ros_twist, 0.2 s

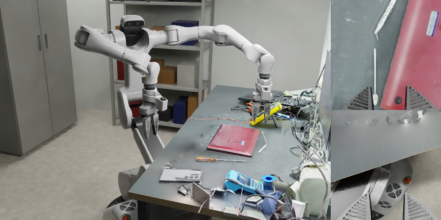R 164 -93 96, 1 0 -100, 42 -91 0, 52. L 271 513 101, -1 0 -100, -54 -84 1, 53. Base. Camera 1627 -753 810, -84 42 -34, 45 89 0

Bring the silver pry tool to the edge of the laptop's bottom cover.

right_twist: {linear: {x: 0.000, y: 0.000, z: 0.000}, angular: {x: 0.00, y: 0.00, z: 0.00}}
right_gripper: {position: 0.052}
left_twist: {linear: {x: 0.014, y: 0.068, z: -0.004}, angular: {x: 0.04, y: -0.07, z: -0.06}}
left_gripper: {position: 0.053}
cmd_vel: {linear: {x: 0.000, y: 0.000}, angular: {z: 0.00}}
